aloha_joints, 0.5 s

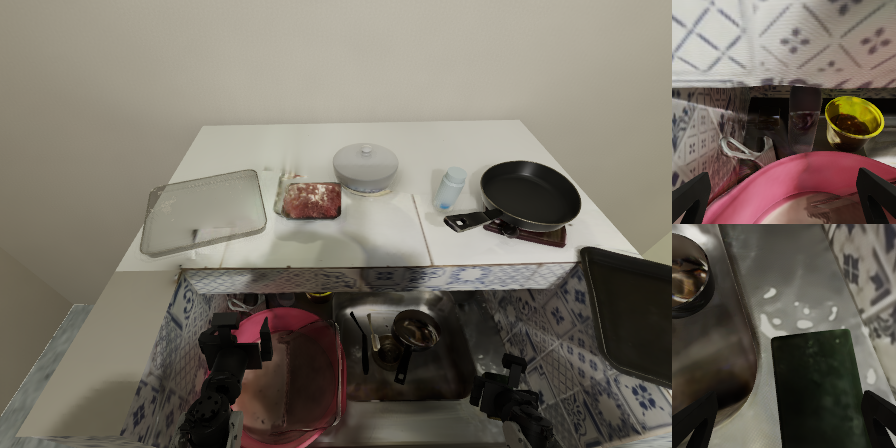R joints 29 -12 -2 109 -31 -39 -28, 377 -337 212, 56 -23 -79, -32 -95 4, 89. L joints -30 3 4 -125 4 26 0, 453 256 415, 93 2 -35, 2 -100 0, 89. Torso joints -100. Base. Camera 159 60 1032, 69 0 -72, 0 -100 0
[-0.522, 0.061, 0.061, -2.180, 0.078, 0.452, -0.003, 0.99, 0.511, -0.213, -0.031, 1.900, -0.548, -0.679, -0.482, 0.99, -0.100, 0.000, 0.000, 0.000]

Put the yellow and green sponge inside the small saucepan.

[-0.522, 0.061, 0.061, -2.180, 0.078, 0.452, -0.003, 0.99, 0.555, -0.228, -0.063, 1.933, -0.565, -0.671, -0.492, 1.00, -0.100, 0.000, 0.000, 0.000]
